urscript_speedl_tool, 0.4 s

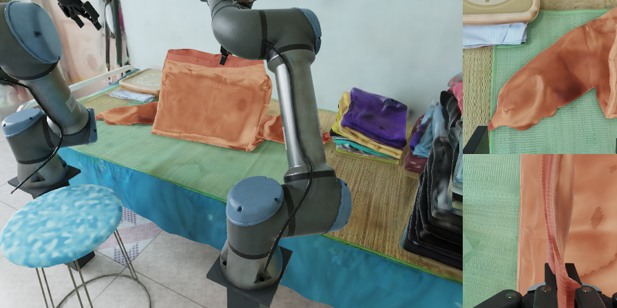R -32 346 1219, -34 92 -21, 31 31 90, 9. L -521 216 1206, 23 87 43, 88 0 -48, 88. Camera 638, 0 54 84, 100 0 0

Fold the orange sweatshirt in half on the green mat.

speedl(in_tool([-0.006, 0.052, 0.027, 0.00, 0.00, 0.00]), a=5) # right
rq_move(255) # right
speedl(in_tool([0.000, 0.000, 0.000, 0.00, 0.00, 0.00]), a=5) # left
rq_move(0) # left
